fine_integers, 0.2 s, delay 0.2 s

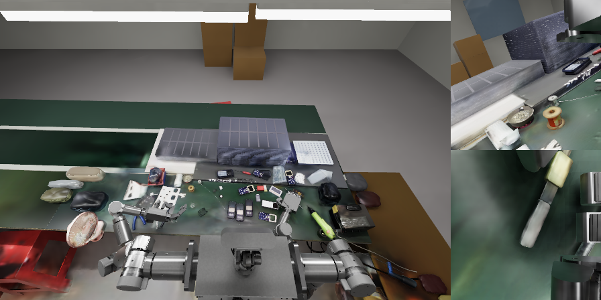R 425 -363 -13, 14 -7 -99, -48 87 -13, 29, tips -60 -71 133, -65 -108 131, -40 -123 128, -5 -90 64. L 362 426 119, 94 0 -35, 0 -100 1, 129, tips -62 47 147, -95 192 126, -74 219 119, -11 105 32. Camera -84 59 1220, 62 1 -78, 1 -100 -1
42538,-36295,-1277,-7575,29260,-1539,2879,-6027,-7130,13286,-6549,-10776,13079,-4049,-12263,12803,-546,-8997,6432,36211,42619,11925,25689,168,17902,12900,-6179,4705,14667,-9475,19193,12606,-7359,21864,11913,-1103,10480,3228

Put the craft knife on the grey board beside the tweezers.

42618,-36373,-2105,-7456,29306,-1532,2440,-5930,-7392,13006,-6517,-10707,13026,-4046,-12255,12799,-553,-8982,6379,36205,42609,11923,25688,163,17901,12900,-6168,4703,14665,-9475,19193,12606,-7359,21864,11913,-1103,10480,3228
